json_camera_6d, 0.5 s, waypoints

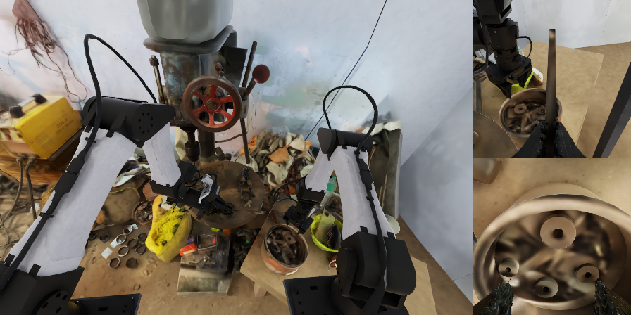R 250 309 802, -6 76 65, 71 49 -51, 53. L -27 169 596, 94 32 8, -16 64 -75, 7. Camera 915, 6 -76 -65
{"right": {"position": [0.250, 0.309, 0.802], "rotation": [0.705, -0.429, 0.565, 0.707, 0.490, -0.510], "gripper": 0.053}, "left": {"position": [-0.027, 0.169, 0.596], "rotation": [0.293, -0.693, -0.658, -0.159, 0.644, -0.749], "gripper": 0.007}}

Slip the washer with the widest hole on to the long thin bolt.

{"right": {"position": [0.250, 0.335, 0.817], "rotation": [0.646, -0.460, 0.609, 0.762, 0.447, -0.469], "gripper": 0.054}, "left": {"position": [-0.027, 0.170, 0.595], "rotation": [0.290, -0.697, -0.655, -0.161, 0.640, -0.752], "gripper": 0.000}}
